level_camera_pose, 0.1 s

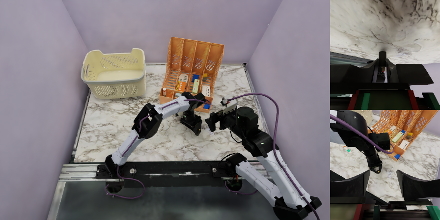R 237 713 383, -41 43 81, 89 -1 46, 85. L 183 906 390, 23 94 -25, 68 3 73, 25. Camera 944, 0 86 50, 100 0 0
R559678346459543581589499546085 L546726348523594475568503573025

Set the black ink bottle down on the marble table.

R559678346459543581589499546086 L546726348524594476568502573018
